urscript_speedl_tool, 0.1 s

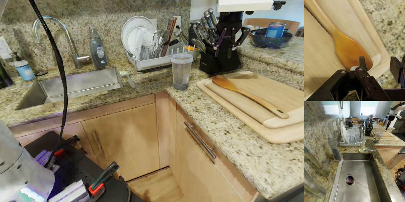R 261 182 581, -3 100 1, -97 -3 23, 41. Camera 522, -4 55 84, 100 7 0

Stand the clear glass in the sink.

speedl(in_tool([-0.028, 0.132, -0.060, -0.06, -0.02, 0.50]), a=5)
rq_move(137)
